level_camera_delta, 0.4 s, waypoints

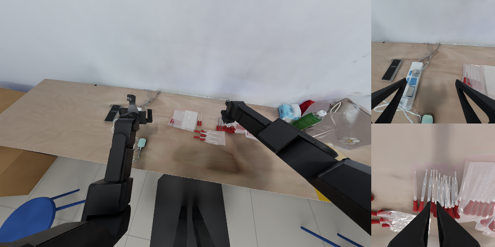R 262 602 355, -1 100 3, 100 1 -3, 13. L -247 446 335, -9 54 84, 99 13 2, 99. Base. Camera 643, -1 87 50, 100 1 0

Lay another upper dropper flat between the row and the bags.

R505501498500500500499 L500500501500500500500 B500500500
